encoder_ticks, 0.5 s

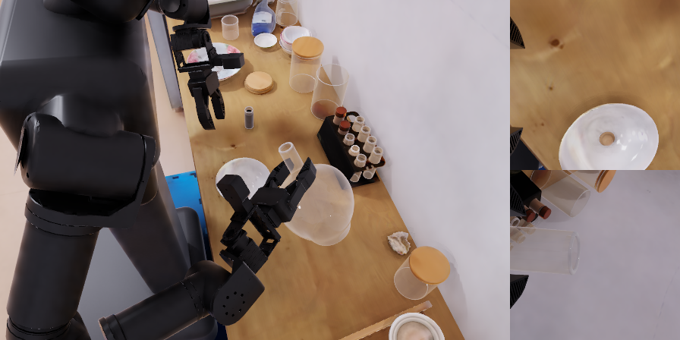R joints 28 -30 10 -116 17 -25 13, 349 -80 247, 69 72 1, 58 -56 59, 52. L joints 33 61 9 -139 85 67 16, 197 198 115, 12 -44 -89, -48 -81 34, 68. Camera 141 -545 935, 13 56 -82, 97 -22 0
2371,1705,2157,724,2246,1765,2199,52,2424,2742,2154,462,3019,2808,2233,68

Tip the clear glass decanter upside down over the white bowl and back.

2357,1707,2120,762,2039,1801,2238,12,2424,2742,2154,462,3019,2808,2233,67
